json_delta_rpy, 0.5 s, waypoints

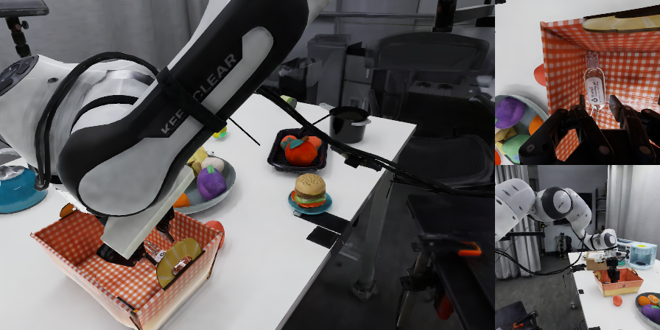R 678 -8 57, -18 -32 -93, 44 82 -36, 42. Camera 464 398 458, 12 -86 -49, -99 -13 -3

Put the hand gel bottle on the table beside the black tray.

{"arm": {"position": {"x": 4.5, "y": -7.3, "z": -25.0}, "rotation": {"roll": 0.6, "pitch": -1.1, "yaw": 0.5}, "grip": 0.48}}
